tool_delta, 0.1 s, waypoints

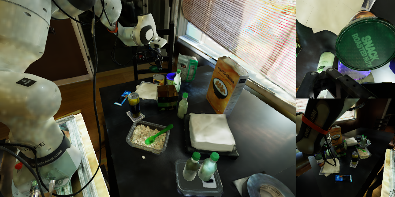R 70 490 885, 27 96 4, -13 -1 99, 83. Camera 629, -1 65 76, 100 1 0

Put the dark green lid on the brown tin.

R470510540505500513486
